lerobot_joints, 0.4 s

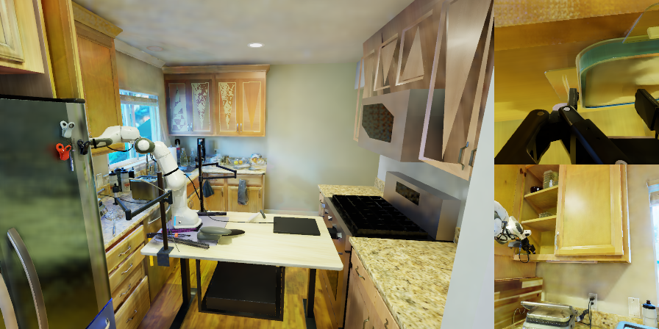R joints 14 25 22 -66 -41 130 52, 760 355 532, 76 3 -65, 6 99 12, 56. Camera -694 1546 772, 12 -97 -20, -99 -12 0
{"j1.pos": 14.4, "j2.pos": 24.8, "j3.pos": 21.5, "j4.pos": -65.6, "j5.pos": -40.9, "j6.pos": 130.1, "j7.pos": 51.6, "grip.pos": 67}

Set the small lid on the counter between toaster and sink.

{"j1.pos": 12.8, "j2.pos": 17.5, "j3.pos": 21.5, "j4.pos": -77.5, "j5.pos": -40.7, "j6.pos": 134.4, "j7.pos": 55.3, "grip.pos": 66}
